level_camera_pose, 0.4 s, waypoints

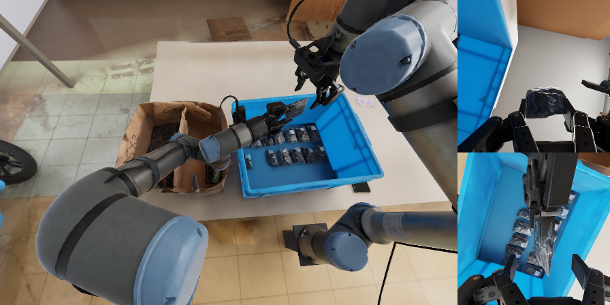R 257 399 359, 0 100 0, -47 0 88, 72. L 227 456 341, 88 0 47, -14 -95 27, 48. Camera 831, 4 92 39, 100 -4 0
R564600340500600500453500588072 L557614335588500547486405527048

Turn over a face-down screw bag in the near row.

L556614335588500548531423444008
